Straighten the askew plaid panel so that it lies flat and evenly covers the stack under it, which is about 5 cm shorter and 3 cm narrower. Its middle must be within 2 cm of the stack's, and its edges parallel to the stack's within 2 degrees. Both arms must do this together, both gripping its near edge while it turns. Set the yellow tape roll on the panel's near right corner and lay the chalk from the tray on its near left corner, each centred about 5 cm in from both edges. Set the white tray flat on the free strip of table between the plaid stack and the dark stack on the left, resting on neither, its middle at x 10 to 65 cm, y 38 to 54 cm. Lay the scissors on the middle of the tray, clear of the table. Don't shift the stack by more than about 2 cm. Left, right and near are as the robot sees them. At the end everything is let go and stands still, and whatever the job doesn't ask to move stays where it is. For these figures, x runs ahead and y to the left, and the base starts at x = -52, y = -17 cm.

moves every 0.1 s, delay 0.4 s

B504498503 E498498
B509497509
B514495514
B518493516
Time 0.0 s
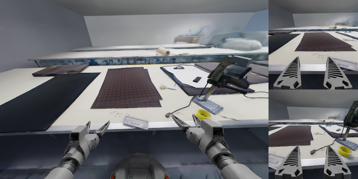C535 R575605325504533594600500496119e548561165 L438616324500540592600501500119e439556163 E500536

B520492517
B520491517
B520491517
B520491517
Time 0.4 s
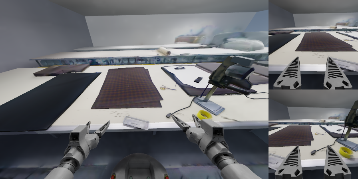C535 R575605326503533594600500497119e549561165 L438616324499539592600501500119e440556163 E500536

B521491518
B521491518
B521490518
B521490518
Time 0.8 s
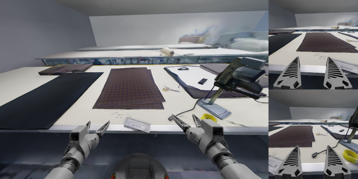C535 R577606327503533594600500497119e552562166 L440617324499540592600501501119e443557163 E500536

B521490517
B520490517
B520491517
B520491518
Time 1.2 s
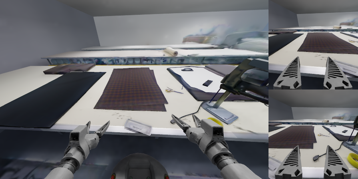C535 R575610329503533594600500497119e550566168 L439621326499540592600501501119e441560165 E500536

B520491518
B521491518
B521490517
B521490517
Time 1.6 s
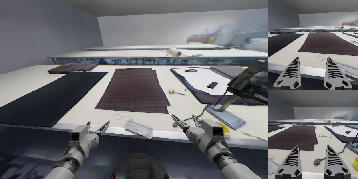C534 R574605328502533594600500498119e549562167 L438616325498540592600501501119e441556164 E500536

B520490517
B520490518
B520490518
B520491518
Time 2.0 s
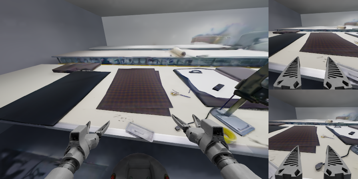C535 R575603327502533594600500498119e551560166 L439614324498540592600501501119e442554163 E500536

B520491517
B520491517
B520490517
B520490517
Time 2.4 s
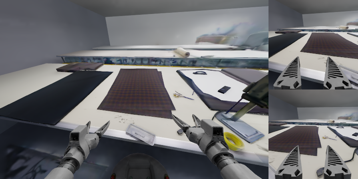C536 R575606324503533594600500497119e549562163 L439617322499540592600501500119e440557161 E500536

B520490518
B521490518
B521490518
B521490517
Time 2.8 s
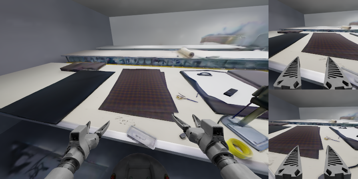C535 R577608326503533594600500497119e552564166 L441619324499540592600501501119e443559163 E500536

B520490517
B520491517
B520491518
B520491518
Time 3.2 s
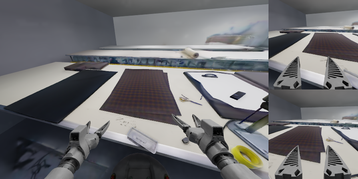C535 R577608328503533594600500497119e551565167 L440620325499540592600501501119e442559164 E500536

B520490518
B520490517
B520490517
B520490517
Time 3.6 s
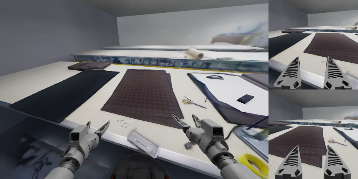C535 R576607327503533594600500497119e551563166 L440618325499540592600501501119e442558164 E500536

B520490517
B520490518
B520490518
B520490518
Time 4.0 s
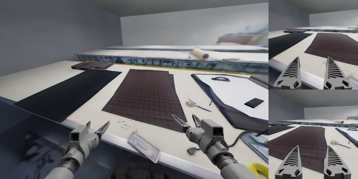C535 R576606326503533594600500497119e550562166 L439617324499540592600501501119e441557163 E500536

B520490518
B520490517
B519491517
B519491517
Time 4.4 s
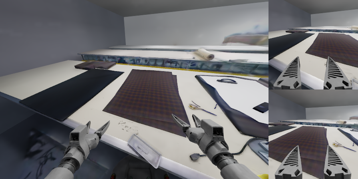C535 R578609327503533594600500497119e552565166 L442620325499540592600501500119e443559164 E500536

B519491518
B520491518
B520491518
B520491517
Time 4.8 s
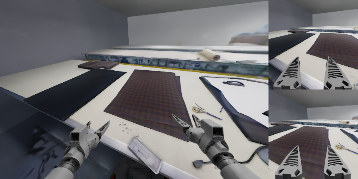C535 R577607328502533594600500497119e552563167 L441618325499540592600501501119e443558164 E500536

B520491517
B516493512
B511495507
B507497504
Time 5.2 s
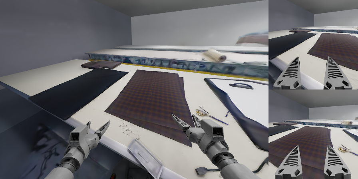C535 R575605331502533594600500498119e551561170 L439616328498540592600501502119e442555167 E500536

hold
hold
hold
hold
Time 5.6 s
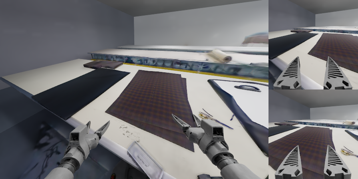C535 R573604329503533594600500497119e547560168 L437615327499540592600501501119e439555166 E500536

hold
R499501500498495500500 L512504497498508500500
R499502501496489500500 L524508494495516500500
R497500502496487500500 L531510493494519500500
R495500503496486500500 L532509494494519500500
R495501503496486500500 L532509494494519501500
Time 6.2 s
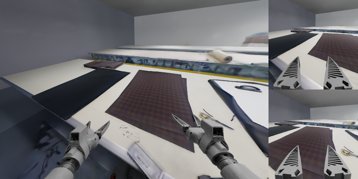C535 R574604329502534594600500498119e549561168 L437615326501540592600501499119e437555166 E500536

R496501503496486500500 L532508494495519501500
R496501503496487499500e546518517 L531507494495519501500
R496502503496487499500e549514518 L530508493495520502500
R495503502495486499500 L528508493495520503500
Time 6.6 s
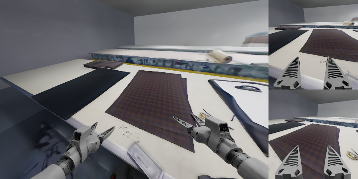C535 R574606329485540590599500516119e559569172 L448621323523548585596501474119e427554168 E500536

R497502502495486498500 L528509492495519503500
R497501503496486498500 L527508492495519503493e459504534
R497502502496486498500 L526508491496520504493e459502539
R498502502496486498494 L525508490496520505494
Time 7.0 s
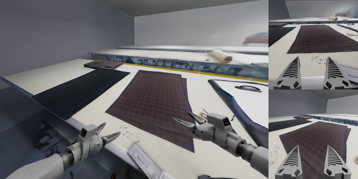C535 R573607329470546583594500534119e576576178 L460624320543555571586500449119e413558176 E500536

R498502502496486497494 L524508490496520504500
R499502502496487497489 L523507490497520505500
R499502502496487497492 L522507489497519505500
R500503502496487496484 L522507489497519505500
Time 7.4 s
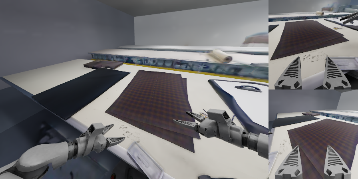C535 R573608330456552573586501552117e593579188 L470628316557563554569500428112e398560190 E500536

R501502502496486496488 L521507489497520506500
R502501502497486495480 L519506489498520506500
R504501503498487494486 L517506490499520506500
R503502503498487494477 L517506489500519506500
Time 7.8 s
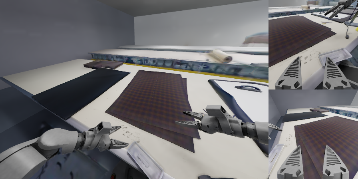C535 R572611330445559560575502566102e607576199 L480632311564569534547499412111e387560208 E500536

R502503502497486494484 L517504491500520507500
R502504502497486494479e523475529 L517503491501520507500e495483561
R503504502497487494487e521472527 L511502498503519507500
R503506498496487493486 L512501498503518506500
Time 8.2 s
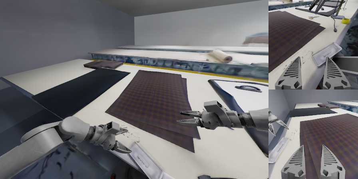C535 R574612330440565546562502579073e617571210 L488636305565575513522498402111e380557230 E500536

R504505498497488492493 L512500502505518506500
R507507498497488491495 L513498504506519506500
R508508498497489491500e510477524 L516497501505519506500
R510508499497490490500e508478521 L517497500506518505500
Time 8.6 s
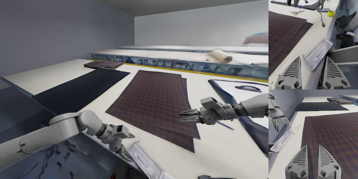C535 R575614331438572531547502588045e626562221 L495640295559580492494495400111e379554253 E500536

R510510495496491490500 L518497498506518504500
R513509495497495490500 L516499495505518504500e523500545
R513509495497498491500 L515499497504515503500e521494542
R511507495497500493500 L510498506505511503500
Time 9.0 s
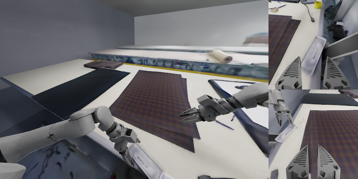C535 R579616331444581519534501594039e630555230 L500643290548586480467496406111e385559271 E500536

R509505495498501494500 L508499503504509502500
R508505495499502495500 L507500499503507501500
R506504496499501496500 L506500498502506501500e510488520
R506503497499501497500e501493500 L505500498501506501500e509484521
